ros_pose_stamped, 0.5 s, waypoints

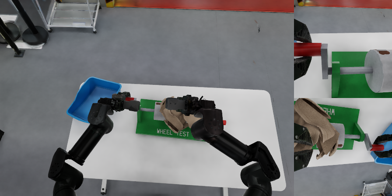R 585 -126 272, 44 29 -85, 90 -11 43, 10. L 677 126 147, 50 -28 -82, -83 11 -55, 27. Camera 79 2 1354, 45 2 -89, -1 -100 -2
right_pose: {position: {x: 0.5850, y: -0.1257, z: 0.2723}, orientation: {x: 0.693, y: 0.666, z: 0.271, w: 0.050}}
right_gripper: {position: 0.0098}
left_pose: {position: {x: 0.6772, y: 0.1256, z: 0.1473}, orientation: {x: -0.605, y: 0.737, z: -0.281, w: 0.111}}
left_gripper: {position: 0.0271}

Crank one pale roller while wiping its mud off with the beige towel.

right_pose: {position: {x: 0.5866, y: -0.1267, z: 0.2572}, orientation: {x: 0.693, y: 0.667, z: 0.271, w: 0.047}}
right_gripper: {position: 0.0000}
left_pose: {position: {x: 0.7016, y: 0.1248, z: 0.0979}, orientation: {x: -0.611, y: 0.735, z: -0.271, w: 0.113}}
left_gripper: {position: 0.0000}
